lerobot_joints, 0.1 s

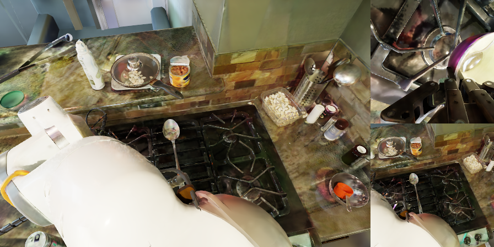R joints 5 11 28 -114 -7 105 -91, 426 246 132, -28 -21 -94, -75 -56 35, 5. Camera 155 50 814, 58 -10 -81, -18 -98 0
{"j1.pos": 4.9, "j2.pos": 11.3, "j3.pos": 27.6, "j4.pos": -114.4, "j5.pos": -7.0, "j6.pos": 105.1, "j7.pos": -90.8, "grip.pos": 5}

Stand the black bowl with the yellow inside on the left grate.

{"j1.pos": 4.8, "j2.pos": 11.5, "j3.pos": 27.7, "j4.pos": -115.4, "j5.pos": -7.4, "j6.pos": 106.7, "j7.pos": -92.6, "grip.pos": 0}
